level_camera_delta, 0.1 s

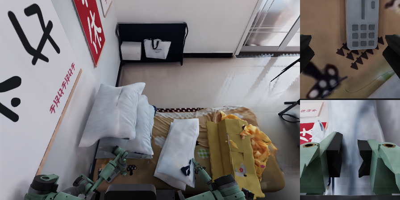R 378 1408 512, -49 1 87, -1 100 -1, 13. L -276 1486 455, -27 96 -2, -72 -19 66, 71. Camera 1609, 0 76 65, 100 0 0

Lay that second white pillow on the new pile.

R498503502501500499487 L500500500500500500503
